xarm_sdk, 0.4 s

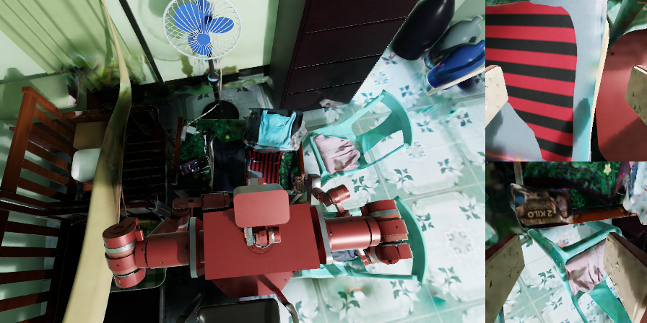R 280 -318 211, 47 -4 -88, 88 -8 47, 50. L 295 -98 102, 19 -44 -88, -97 6 -24, 74. Camera -35 42 1453, 36 -2 -93, -9 -100 -1
right.set_servo_cartesian([280.1, -317.6, 211.2, 151.7, -0.1, 85.0])
right.set_gripper_position(578)
left.set_servo_cartesian([295.4, -97.9, 102.4, -164.7, -24.3, -100.2])
left.set_gripper_position(850)

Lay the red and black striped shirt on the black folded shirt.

right.set_servo_cartesian([280.0, -317.6, 211.2, 151.7, -0.1, 85.0])
right.set_gripper_position(577)
left.set_servo_cartesian([303.9, -90.0, 89.1, -164.5, -23.6, -99.6])
